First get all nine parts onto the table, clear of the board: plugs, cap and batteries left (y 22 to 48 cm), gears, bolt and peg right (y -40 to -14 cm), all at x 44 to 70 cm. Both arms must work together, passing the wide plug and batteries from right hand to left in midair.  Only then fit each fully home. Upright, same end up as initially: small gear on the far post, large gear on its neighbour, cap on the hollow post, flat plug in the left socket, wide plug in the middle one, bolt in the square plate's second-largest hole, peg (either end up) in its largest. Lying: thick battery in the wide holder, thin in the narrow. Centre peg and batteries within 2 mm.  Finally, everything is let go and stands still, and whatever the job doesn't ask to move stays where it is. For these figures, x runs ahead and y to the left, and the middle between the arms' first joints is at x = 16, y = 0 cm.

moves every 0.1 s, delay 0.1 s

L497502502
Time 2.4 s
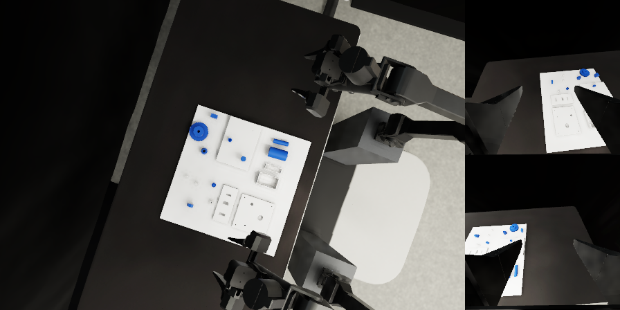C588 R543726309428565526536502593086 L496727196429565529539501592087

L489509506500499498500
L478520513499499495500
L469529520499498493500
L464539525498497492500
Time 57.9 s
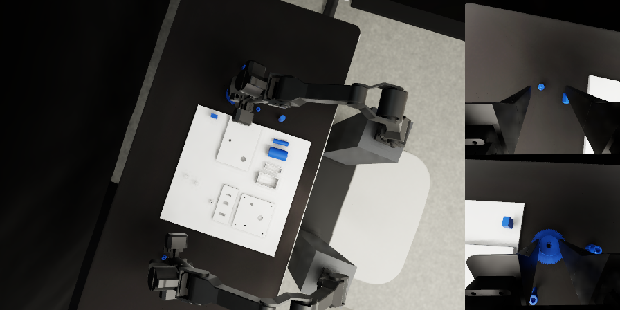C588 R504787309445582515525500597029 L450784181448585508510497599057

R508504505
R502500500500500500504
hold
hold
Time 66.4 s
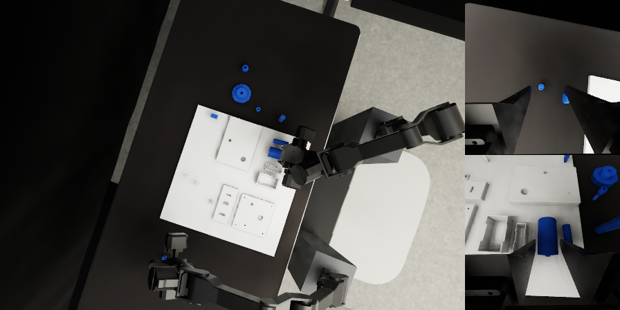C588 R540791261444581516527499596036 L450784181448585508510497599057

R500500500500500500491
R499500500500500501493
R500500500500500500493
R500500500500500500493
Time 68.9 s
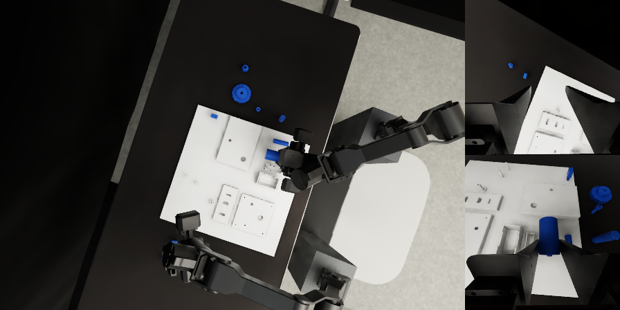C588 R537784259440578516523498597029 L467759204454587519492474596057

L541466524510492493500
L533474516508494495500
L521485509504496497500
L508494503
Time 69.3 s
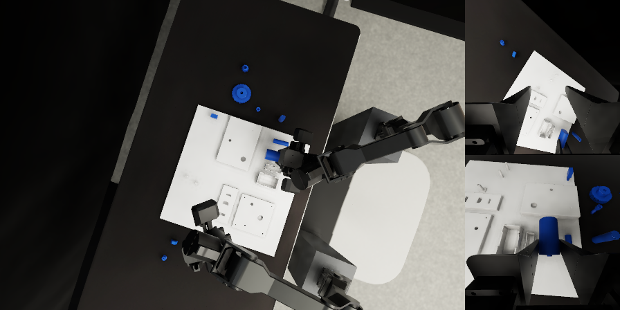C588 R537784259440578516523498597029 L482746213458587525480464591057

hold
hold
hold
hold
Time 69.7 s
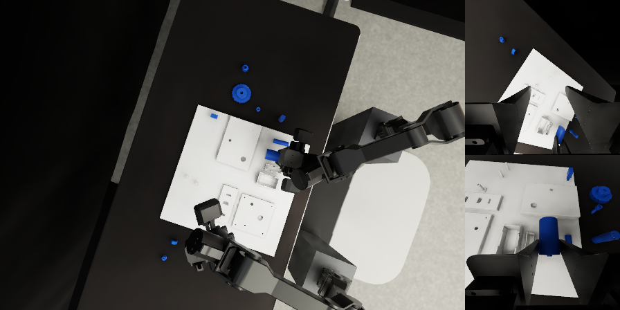C588 R537784259440578516523498597029 L483745213458587525479464591057

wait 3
R496499497500498501500
R483493490501494504500
R466485479503489509500
R452478469505485513500
R443472461507482517500
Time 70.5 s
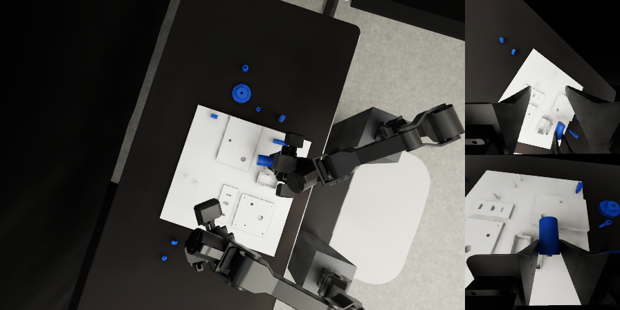C588 R527780253432573511513497599029 L483745213458587525479464591057

R438468457509481520500
R438466454510481522500
R442465454512483522500
R449466456512485522500
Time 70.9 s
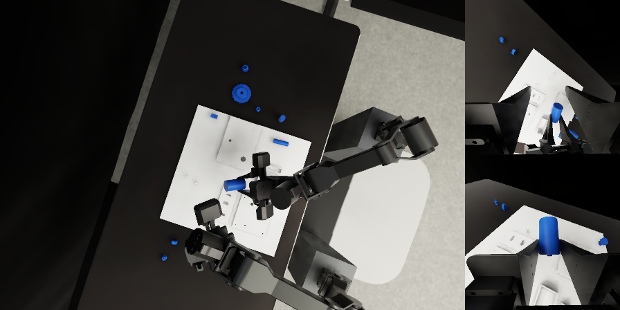C588 R503769235414551498489485598029 L483745213458587525479464591057

R457469461511487521500
R467475467510490518500
R477480475508494514500
R487488484505497509500
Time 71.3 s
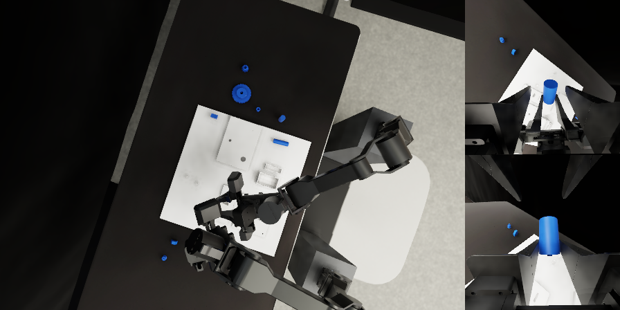C588 R487758220405528488479467592029 L483745213458587525479464591057

R495496495502499504500
hold
hold
hold
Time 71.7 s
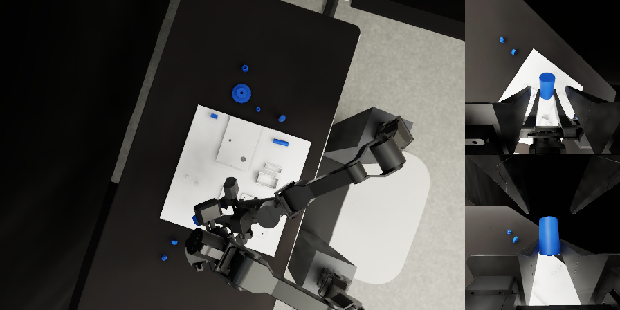C588 R484756217403523487479463591029 L483745213458587525479464591057

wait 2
L499504501
L498507502
L497509502
L497508502
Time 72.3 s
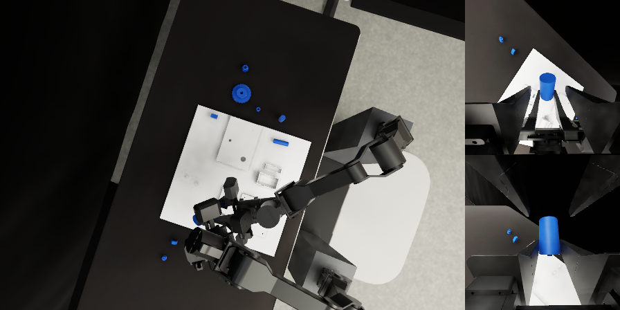C588 R484756217403523487479463590029 L483747213458587525479464591057

L498507502500500499500
L498506502
L498506502
L499506501
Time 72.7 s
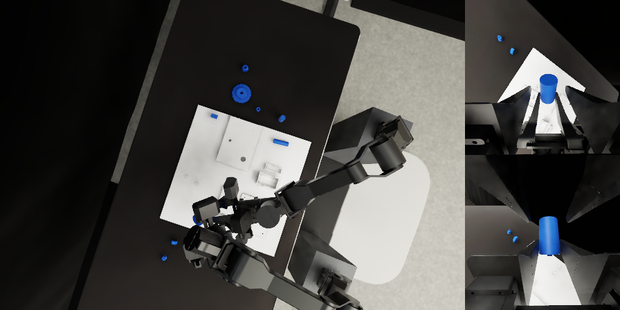C588 R484756217403523487479463590029 L482749214459588525479464591057

L499505501
L498505501
L498504501
L499505501
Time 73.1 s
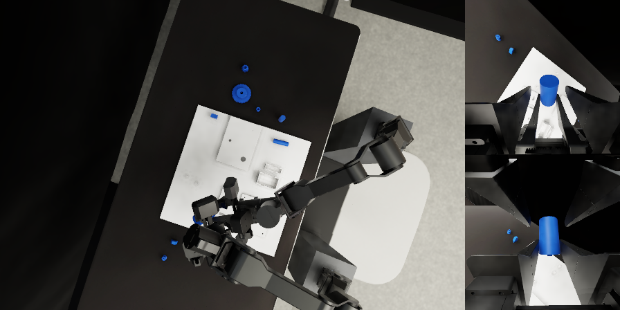C588 R484756217403523487479463590029 L481751214459588525479464591057

L498505501
L498504502
L499503501
L499504501
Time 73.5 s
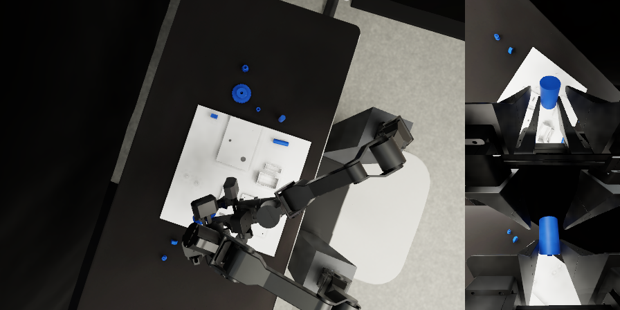C588 R484756217403523487479463590029 L480753215459588525479464591057

L498504501
L498503501
L499502501
hold
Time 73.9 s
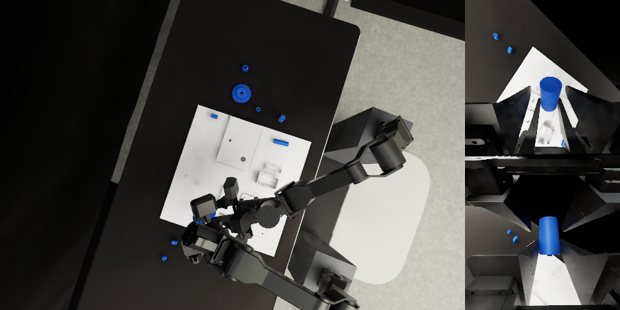C588 R484756217403523487479463590029 L480754215459588525479464591057

L500501500500500499465
L500501500500500499465
L500500500501500500479
L500500500500500500493
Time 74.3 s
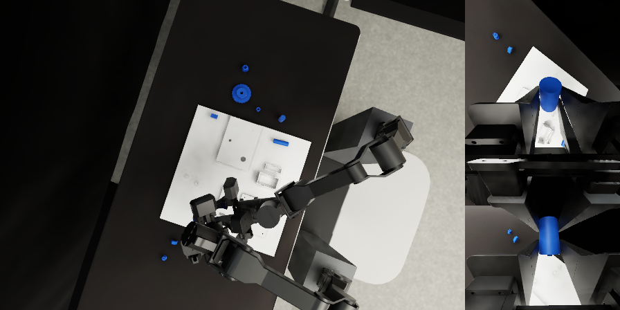C588 R484757217404523487479463590029 L480754215460588525479464591029

L500501500500500500494
L500500500500500500494
hold
hold
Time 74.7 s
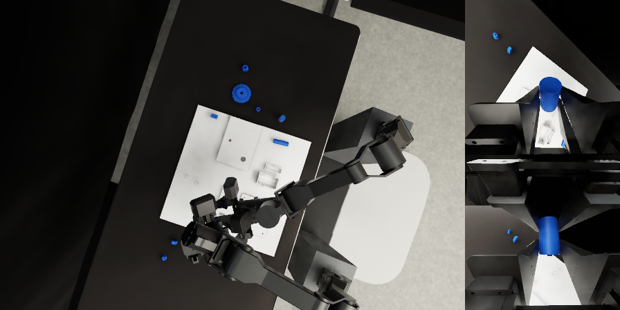C588 R484757217404523487479463590029 L480754215459588525479464591029

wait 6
R500500500500500500517
R500500500500500500517
R500500499500500500511
hold
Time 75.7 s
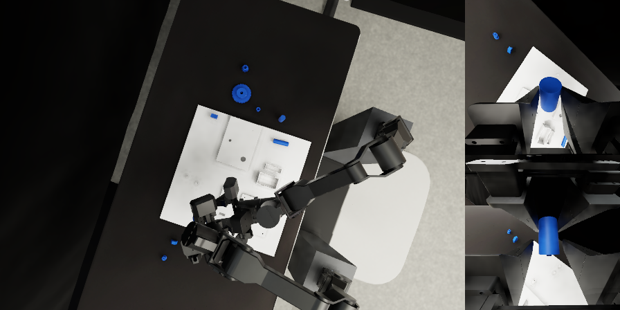C588 R484757217404523487479463590047 L480754215459588525479464591029

hold
hold
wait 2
R509493501 L503494498
R518488502 L506487496
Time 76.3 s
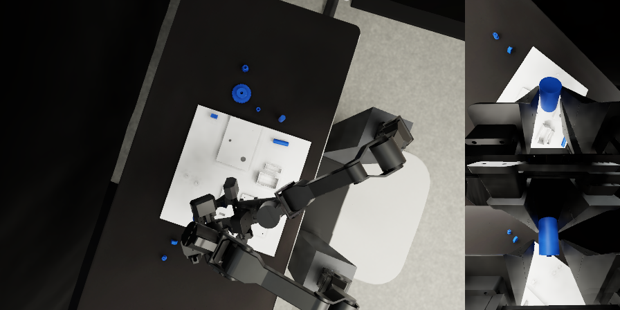C588 R485756217403523487479463591044 L480754215460588525478464591029

R522483503 L508483495
R522484503 L508483495
R513491503 L505490497
R505497501 L502496499
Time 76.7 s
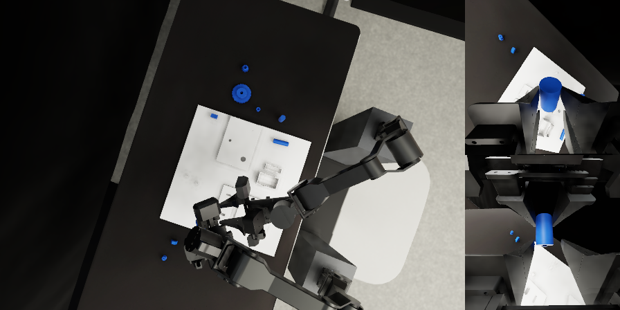C588 R493750218403522487479463591044 L483748213459588525478464591029

L500500500
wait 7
R501502504499500499500
R507509515497502495500
R516519528495505491500
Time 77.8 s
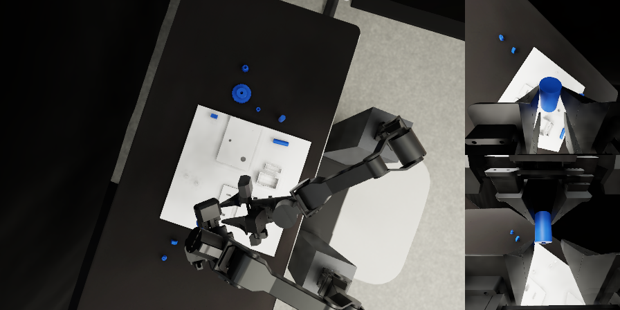C588 R494750220404524488479464591044 L483748213459588525478464591029

R525528541493509488500
R534535551490512486500
R543540557489514484500
R551544559488516483500
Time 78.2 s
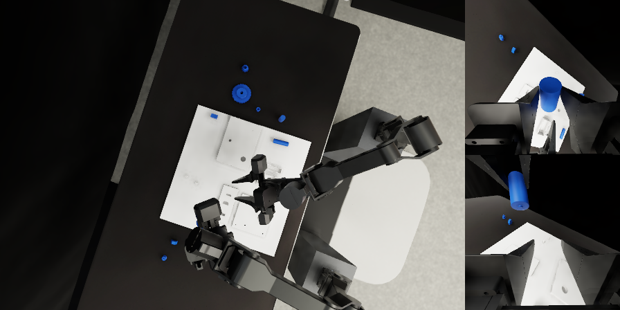C588 R505761237408539497487477597044 L483748213460588525478464591029

R557546557488517484500
R559545552488518485500
R558542546490517487500
R552535537492515489500
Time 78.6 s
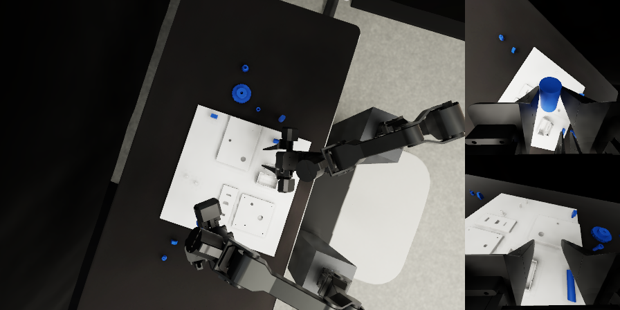C588 R528778260419558511509494599044 L483748213460588525478464591029

R541527527494512492500
R525516516496508495500
R510506506498503498500
hold
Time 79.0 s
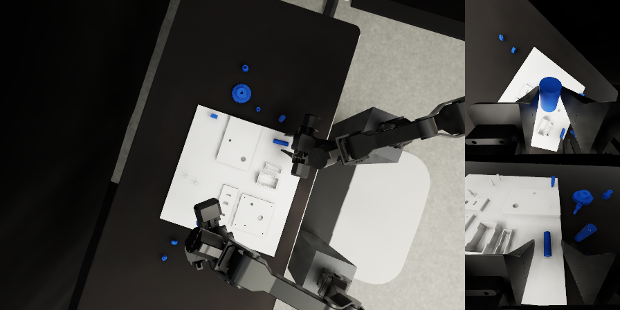C588 R542787270428567518524499597044 L483748213460588525478464591029

hold
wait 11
L496504497501497498490
L490518488502489491490
L482535474504479483490
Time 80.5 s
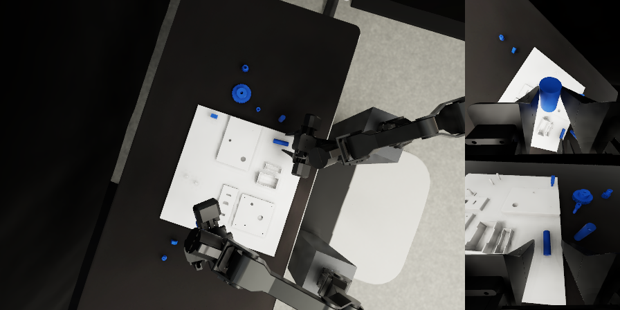C588 R542787270428567518524499597044 L482749212461589525475464590029

L478550461506469476504
L479558452508462473500
L483562446508458471500
L488560446508458472500
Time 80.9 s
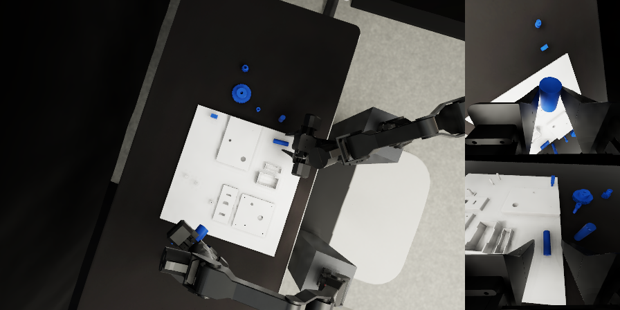C588 R542787270428567518523499597044 L474769196481596519428473565029

L495552452507462475490
L499540462505469480490
L501525477503481487504
L501510491501492495500
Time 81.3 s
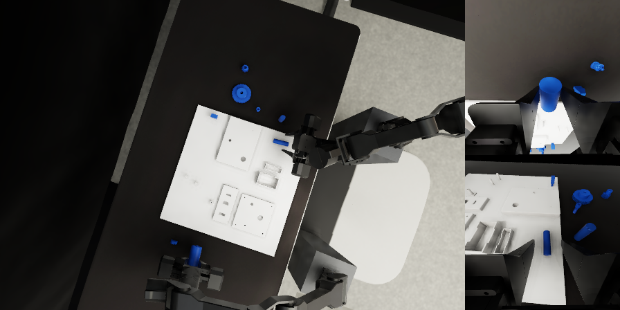C588 R542787270428567518523499597044 L473788178502597522402498520029

L500502498
L500500501500500500490
hold
hold
